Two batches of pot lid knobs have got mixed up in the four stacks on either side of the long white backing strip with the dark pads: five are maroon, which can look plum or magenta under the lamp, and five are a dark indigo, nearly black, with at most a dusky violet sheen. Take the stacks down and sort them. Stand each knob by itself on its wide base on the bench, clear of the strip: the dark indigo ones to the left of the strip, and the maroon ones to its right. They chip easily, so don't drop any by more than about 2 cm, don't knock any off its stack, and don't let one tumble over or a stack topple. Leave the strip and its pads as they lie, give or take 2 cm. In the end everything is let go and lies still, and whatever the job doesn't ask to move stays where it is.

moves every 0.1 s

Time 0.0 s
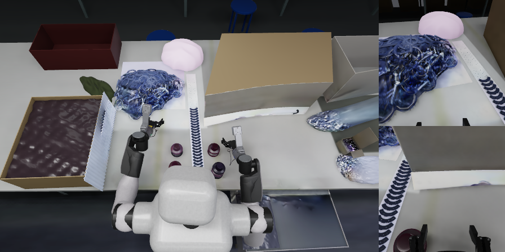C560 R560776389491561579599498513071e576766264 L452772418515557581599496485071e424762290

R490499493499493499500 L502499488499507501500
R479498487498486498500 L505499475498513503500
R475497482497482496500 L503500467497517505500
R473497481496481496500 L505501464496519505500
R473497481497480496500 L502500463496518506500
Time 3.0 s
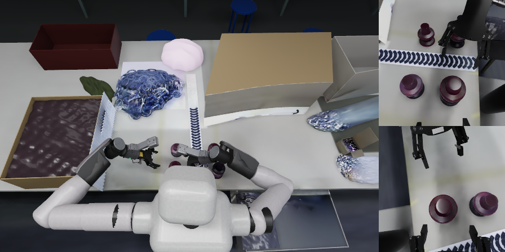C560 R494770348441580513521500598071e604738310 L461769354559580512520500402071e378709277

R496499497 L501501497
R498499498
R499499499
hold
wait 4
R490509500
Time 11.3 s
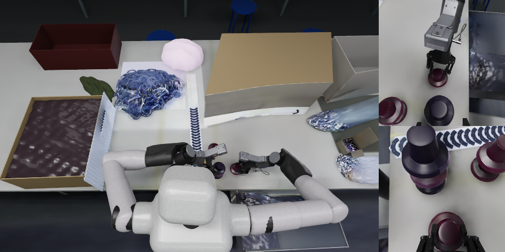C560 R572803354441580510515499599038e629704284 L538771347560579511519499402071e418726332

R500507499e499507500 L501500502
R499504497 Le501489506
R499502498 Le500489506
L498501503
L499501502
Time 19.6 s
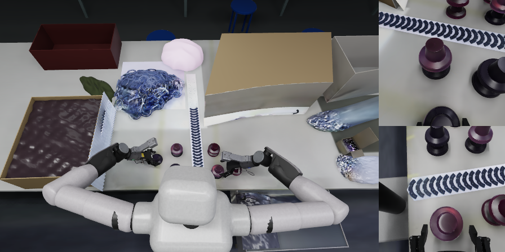C560 R547788348440580508513500599069e629703282 L454803369557580521535500406070e381707296

R495510500
R495510499
R496509499
R496509500
R496509500
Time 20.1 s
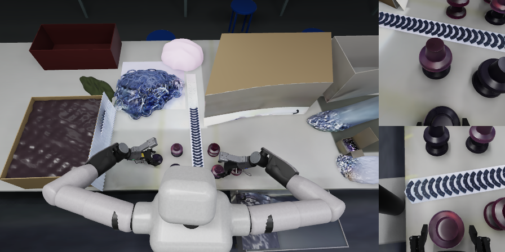C560 R544791349440580508513500599069e629705285 L454803369557580521535500406070e381707296

R497508499
R498507499
R499505499
R500503499
R501502499
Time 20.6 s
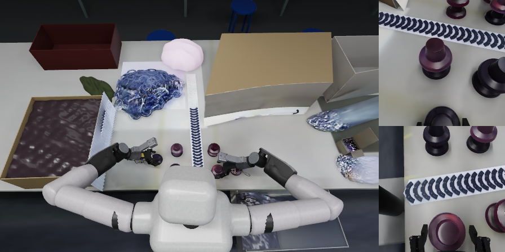C560 R543793349440580508513500599069e628707286 L454803369557580521535500406070e381707296

R501502499
R501502500
hold
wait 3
R500500500500500500460
R500500500500500500460
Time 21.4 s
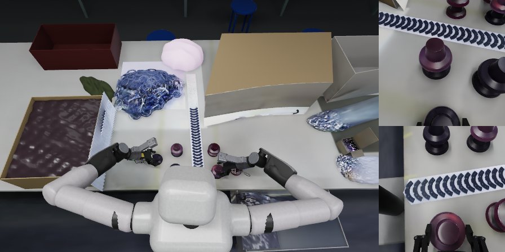C560 R543793349440580508514500599048e628707286 L454803369557580521535500406070e381707296

R500500500500500500465
R500500500500500500484
R500500500500500500485
R500500500500500500485
R501491501 L503490497500501500500
R503482503500502500490 L506480495500502500500
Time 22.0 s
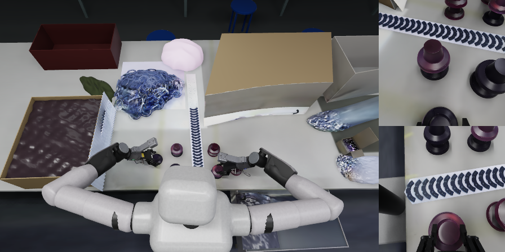C560 R543792348441580508514501599038e629706286 L455801368557580520534499406070e380706295

R509478515501505500490 L510475493501503500500
R516482523501506500490 L513476490501504500500
R521490529501508500490 L516479487500504500500
R523496531501508500490 L517482487500503500500
R523500531501508500490 L517485487501503500500
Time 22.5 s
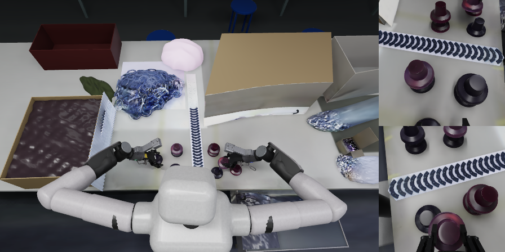C560 R553787360442580515526500597038e629705285 L462791362558580517528499404070e379703292

R521501531501508501490 L516486487501503500500
R520504530501508501490 L515488487500503500500
R521506530500508500490 L515489488500503500500
R520510529500508500490 L514491489
R519512528501508500490 L514491489500502500500
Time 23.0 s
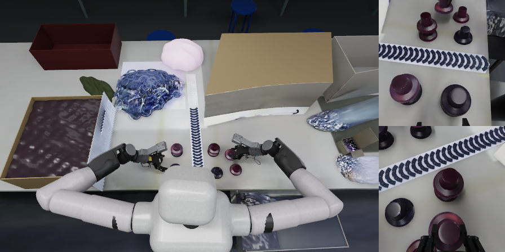C560 R564791374445580524540500592038e628707288 L469786355559580514524499403070e379702291

R510508517501505500490 L508495493
R507510511500504501490 L507495495501502500500
R507514511500504501490 L507496494
R509515510499504500490 L507496494
R504513506499503500490 L506496495500501500500
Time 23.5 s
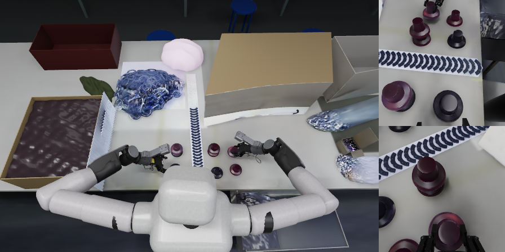C560 R569797380447580528547500588038e627710291 L473784352559580513521500402070e379702290

R502511505 L505496496
R500510502500502501490 L505497496
R501509502 L504498497
R500506500 L502498498
R500505501 L503498498500501500500
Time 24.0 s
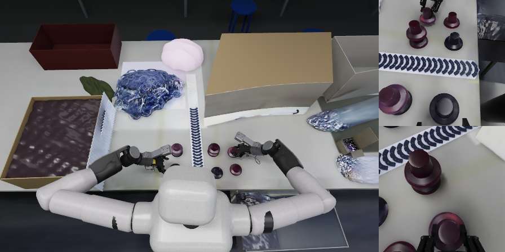C560 R570801381447580529549500587038e626712293 L475783350559580512520500402070e379702290

R499505501 L504498497
R500507500 L504498496
R500507500e498507499 L504498497
R500504501e499506498 L502498498
hold
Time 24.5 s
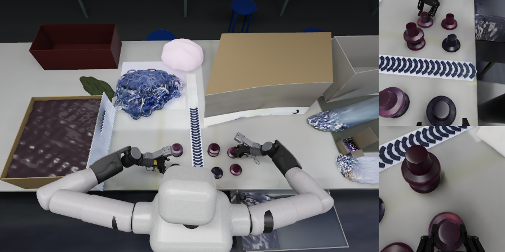C560 R570804381447580530549500587038e625714293 L477782348559580512520500402070e379702291

hold
hold
hold
R499500500500500500533 L506508502
R500500500500500500533 L511515503
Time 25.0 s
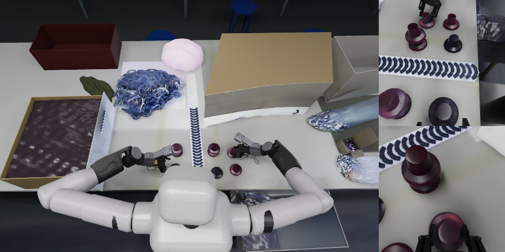C560 R570804381447580529549500587054e625714293 L478783350559580513520501402070e379703292

R500499500500500500525 L512518499
R500499500500500500507 L510515498
L508513499
L507511499
L505509499
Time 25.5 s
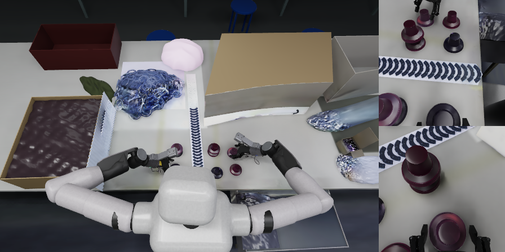C560 R570804381447580529549500587070e625714293 L482789350559580513520501402070e381706298

L505508498
L505508498
L505508498
L504507499
L502504499
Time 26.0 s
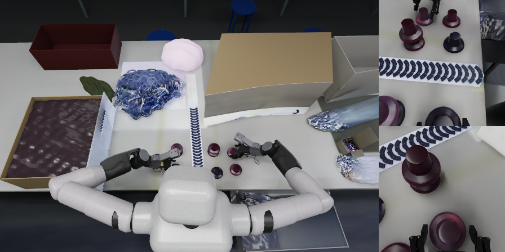C560 R570804381447580529549500587070e625714293 L484792350559580512520501402070e382708300

L501502498
L501502498
L500502498
L500502498
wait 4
L500500500500501500460
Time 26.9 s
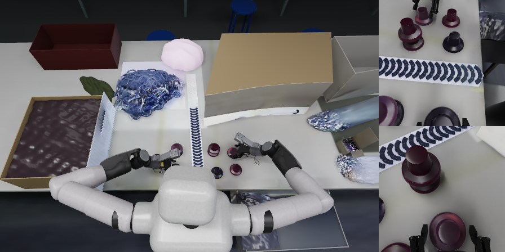C560 R570804381447580529549500587070e625714293 L484792350559580512520500402064e382708300

L500500500500501500460
L500500501500500500464
L500499501500500500484
L500499500500500500485
L500499500500500500485
L500499500500500500485
R495490499 L497491499500501500490
